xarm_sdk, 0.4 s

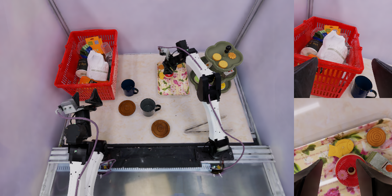R 538 -68 86, 22 72 -66, 94 -33 -5, 54. L 206 323 345, 94 15 31, 7 -97 25, 86. Camera -170 27 954, 49 3 -87, 0 -100 -4
right.set_servo_cartesian([537.7, -67.5, 85.9, -175.9, -48.3, 67.8])
right.set_gripper_position(532)
left.set_servo_cartesian([206.0, 323.3, 345.3, 38.3, -66.6, 148.5])
left.set_gripper_position(850)

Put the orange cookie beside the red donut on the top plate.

right.set_servo_cartesian([542.2, -67.6, 79.0, -178.2, -47.4, 70.1])
right.set_gripper_position(527)
left.set_servo_cartesian([206.0, 323.5, 345.5, 38.2, -66.5, 148.6])
